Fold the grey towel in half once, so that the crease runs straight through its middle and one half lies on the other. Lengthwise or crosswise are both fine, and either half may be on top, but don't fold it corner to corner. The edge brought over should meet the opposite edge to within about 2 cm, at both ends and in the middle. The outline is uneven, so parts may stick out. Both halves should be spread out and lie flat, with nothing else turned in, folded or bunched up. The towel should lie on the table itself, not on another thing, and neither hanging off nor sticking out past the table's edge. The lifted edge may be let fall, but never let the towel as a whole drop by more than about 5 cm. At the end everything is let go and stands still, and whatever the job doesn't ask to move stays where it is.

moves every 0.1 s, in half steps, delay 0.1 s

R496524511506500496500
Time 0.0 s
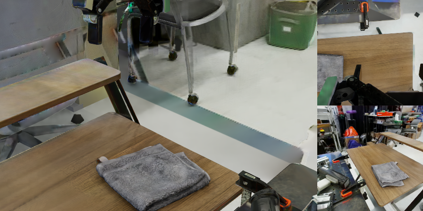C529 R484567407493596474428477435088e579471353

R493548521512500489500
R484588541523500482489
R476618553531502474489
R472638560535504471485
R469646563535504469493
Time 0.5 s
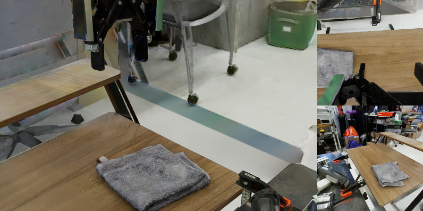C529 R483579413502599484427491432076e573472357

R468646567537504470488
R465642569537504470493
R458638570536504472488
R454636571536504472493
R453638573536504472488
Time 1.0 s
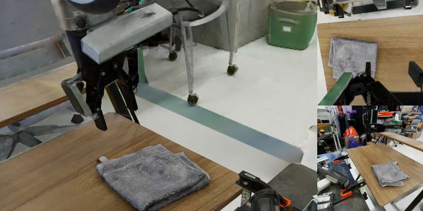C529 R481606424522597508428522434059e554478369

R452640577538504473493
R451642579538502473486
R452644581541502471492
R459616569533504477491
R466586558528504480500
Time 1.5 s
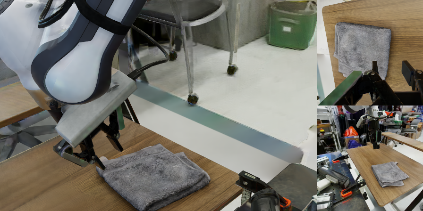C529 R476633434538588528433547442042e533493379

R476542543520504485500
R481510534515502492500
R488490523510502495500
R494482519509502497500
R498482514508502496500
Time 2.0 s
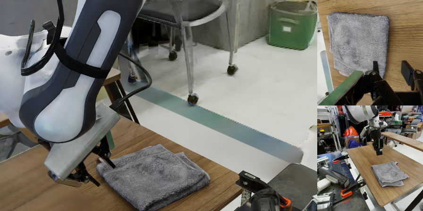C529 R472643439543584533436554446040e523504381

R501486511508502496500
R499490508506502496500
R499494504
hold
hold
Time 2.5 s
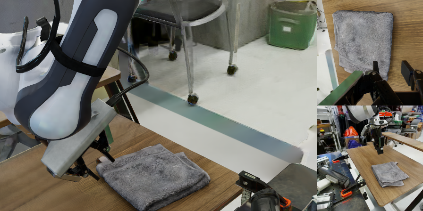C529 R472640440545582536436557448040e522504381

R501504503
R502504501
hold
hold
hold
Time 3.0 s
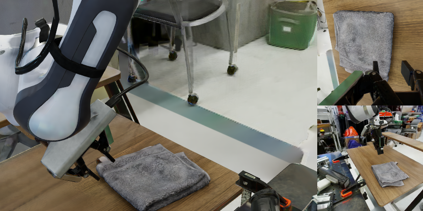C529 R472641441545582536436558449040e521505381

hold
R499530510
R497560522
R500578534499500502492
R500588540499500502492
R502576539499500504490
R501558534498500506495
R501540528498500506493
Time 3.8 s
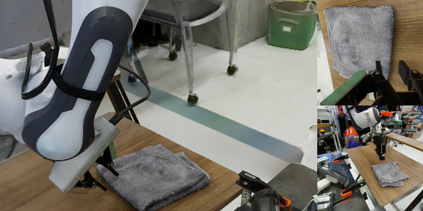C529 R474653446547580536438560449028e517513384

R503526522498498506500
R503518518498498506500
R504514514498498508500
R501514511498498508500
R500512506498498508500
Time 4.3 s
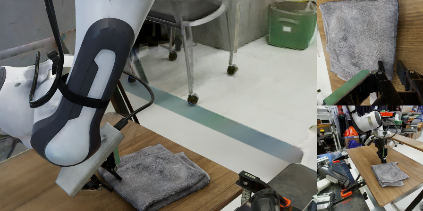C529 R476656449547580537438560450025e517516385

R501512504496500505475
R499510502496500505475
R500510500496500505478
R497508501496500505488
R497508501496500505491
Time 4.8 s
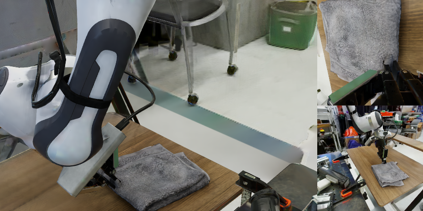C529 R476656450547580537438560450009e517516386

R498508499496500505491
R499506497496498505491
R499506496
R500502494
R502502492
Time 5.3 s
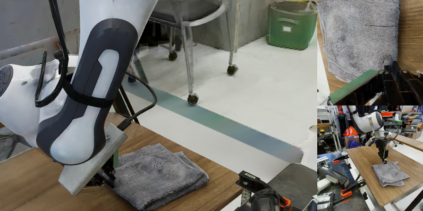C529 R476657450545582536436558449009e517516387

R502500492
R502500492
R502498494
R504498495
R504498495
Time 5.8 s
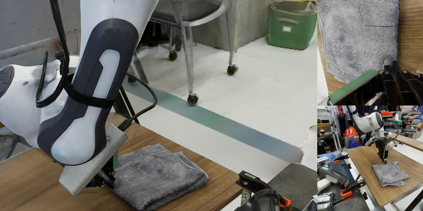C529 R475657450544582536436557448009e517516387

R503498497
R503498497
hold
hold
hold
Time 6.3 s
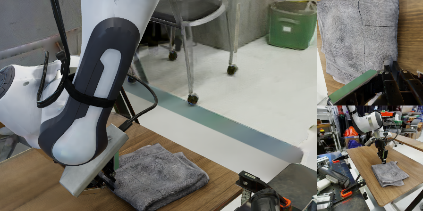C529 R476657449544582535436557448009e518515387

hold
R501498503
R501498503
R501498503
R501498503
R499480502493502508491
R497462501486502518491
R498430499472502535491
R500402500460502550491
R513384506453500560491
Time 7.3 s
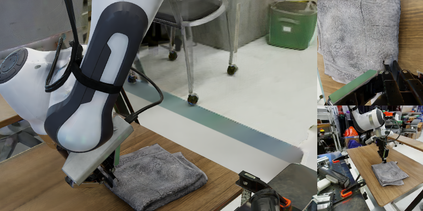C529 R474654449536589528431546444009e524510390

R528376511449500565491
R548390522449500567491
R560408530449498567491
R570438542451498566491
R572460551454498565491
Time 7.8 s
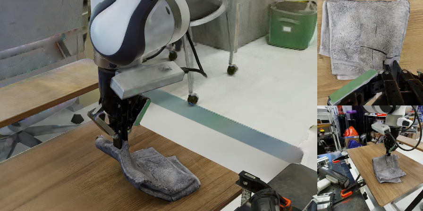C529 R481635454495600494422493438009e551495399

R572486557454498563491
R569504560454498563491
R557526563456498557491
R545542569460498552491
R531558571469500543491
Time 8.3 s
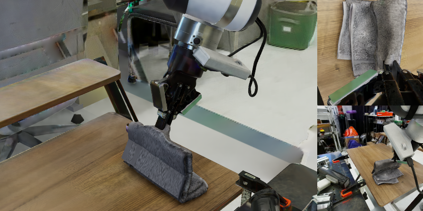C529 R501633464462587469432451446009e575498410

R522568568476500536491
R510570560486500523491
R504566552492500510491
R500552540499498502491
R496538530502498494491
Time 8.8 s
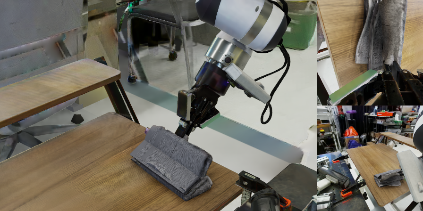C529 R510644473449577461440436452009e585512421

R494526523502496494491
R491518520502498494491
R491514520
R494514519
R496514520
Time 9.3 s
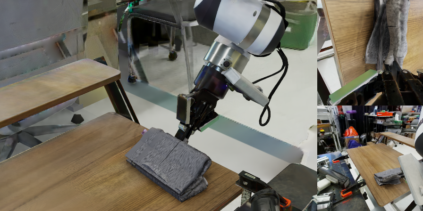C529 R510646474450578461440437451009e584515423

R496514518
R495514515
R494510511
R496506505
hold
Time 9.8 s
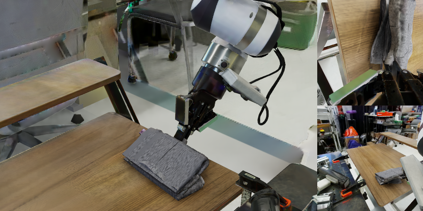C529 R509649476452579462439439450009e582516424

hold
R503496497
R504494495
R502494494
R501496496
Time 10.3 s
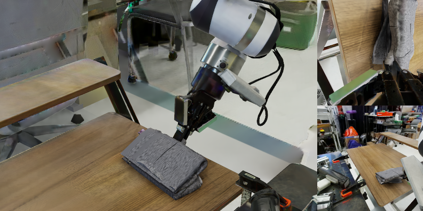C529 R509649477452579462438439451009e582517424

R503496497
R503496497
R503496499
R503496499
R508496502503500499514
R513496506503500497510
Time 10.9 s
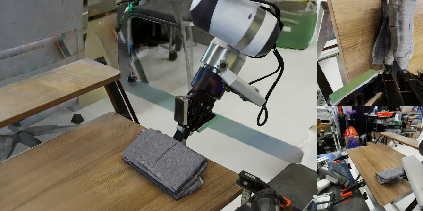C529 R509649476452579461438438451009e582516424

R522490516507500492525
R531484523510500489516
R532458525518500478528
R532436525524500470521
R518398502534500461534
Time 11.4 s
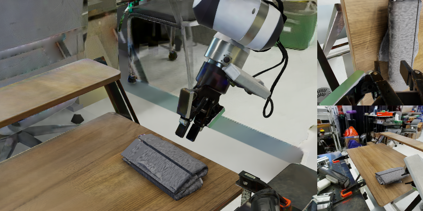C529 R514645481458584465434445448046e580511420

R507368479541500450525
R492350447545500447540
R486344426547500446533
R489370425541502457524
R495400431534502467515
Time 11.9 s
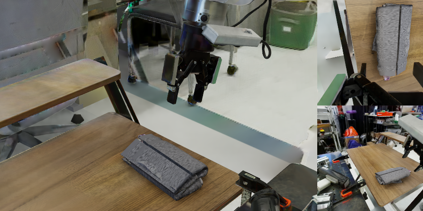C529 R510621476487598485424481438083e570492403

R509444454523502482506
R516480476515502492500
R516502490509502499500
R511512499506502502500
R503512499506500502500
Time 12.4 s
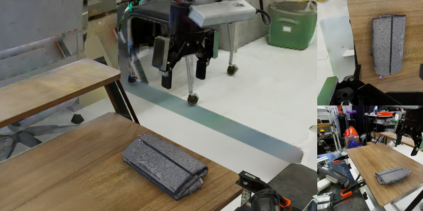C529 R511613470496600493422492438088e567483390

R496508499506500502500
R494506498
R494502498
hold
hold
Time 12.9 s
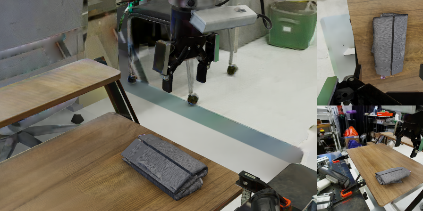C529 R511614470495600495422493438088e567483390

hold
R502498501
R503498499
hold
hold
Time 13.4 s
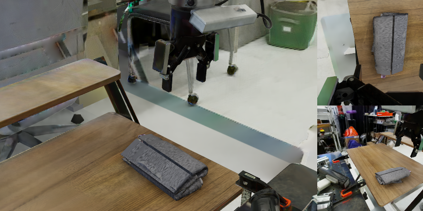C529 R511614470495600495422493438088e567483390

hold
hold
hold
hold
hold
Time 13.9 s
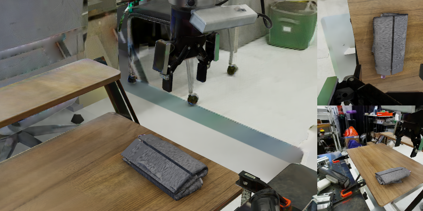C529 R511614470495600495422493438088e567483390

hold
hold
hold
hold
hold
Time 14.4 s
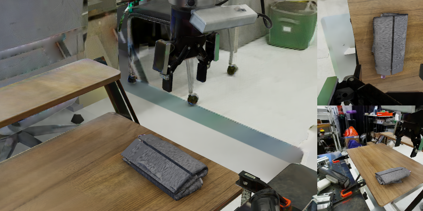C529 R511614470495600495422493438088e567483390

done
